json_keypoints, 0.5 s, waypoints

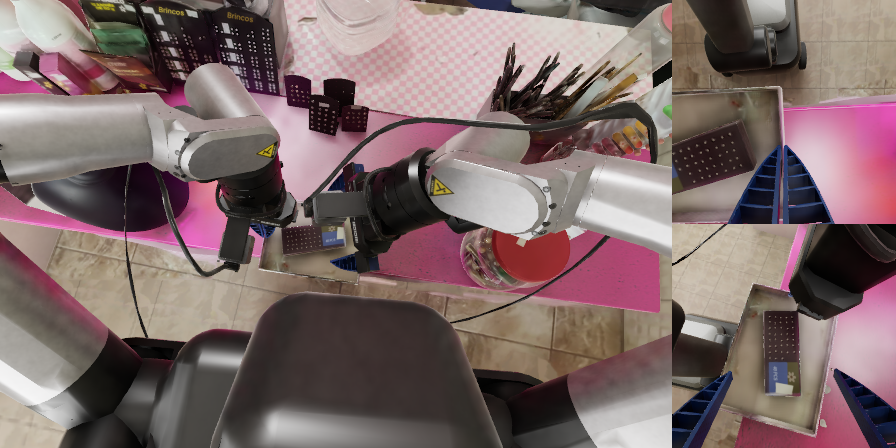R 253 2 126, -11 54 -84, 98 21 0, 102. L 249 128 78, -29 3 -96, 7 100 0, 3. Camera 134 -11 718, 21 2 -98, 8 -100 0
{"right": {"points": [266.4, -62.8, 226.2, 193.1, -11.3, 125.8, 312.5, 14.7, 126.2]}, "left": {"points": [283.5, 124.9, 192.7, 249.6, 139.2, 77.9, 247.9, 116.6, 77.8]}}

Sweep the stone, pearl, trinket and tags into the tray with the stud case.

{"right": {"points": [264.1, -54.6, 206.4, 199.9, -1.8, 106.0, 299.0, 20.3, 105.7]}, "left": {"points": [283.6, 124.7, 192.7, 249.6, 137.7, 77.9, 248.1, 117.8, 77.8]}}
